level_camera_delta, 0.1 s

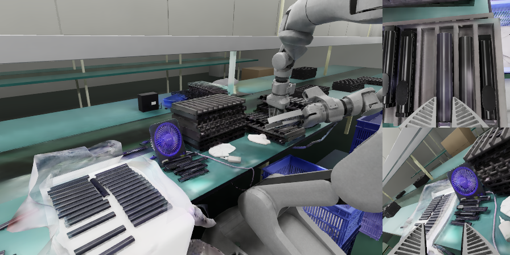R 287 289 789, -97 24 -1, 16 65 74, 54. L 424 409 1104, 8 97 23, 60 14 -79, 19. Camera 490, 0 36 93, 100 0 0

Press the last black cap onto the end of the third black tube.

R500500500500500500501 L501501500500501500494
